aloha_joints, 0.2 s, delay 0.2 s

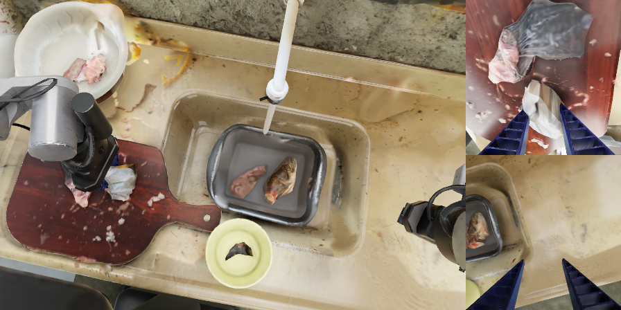R joints -60 -119 57 -101 -110 69 -71, 316 -504 280, 24 -7 -97, -25 -97 1, 57. L joints -82 57 -70 -108 93 85 -64, 311 117 147, -12 1 -99, 98 -13 -12, 41. Camera 198 -178 962, 26 4 -97, 20 -98 1
[-1.424, 0.991, -1.229, -1.889, 1.623, 1.479, -1.112, 0.39, -1.046, -2.073, 1.001, -1.768, -1.922, 1.209, -1.238, 0.55]

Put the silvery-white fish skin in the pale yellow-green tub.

[-1.434, 0.996, -1.222, -1.892, 1.638, 1.489, -1.113, 0.00, -1.046, -2.073, 1.001, -1.768, -1.922, 1.209, -1.238, 0.55]
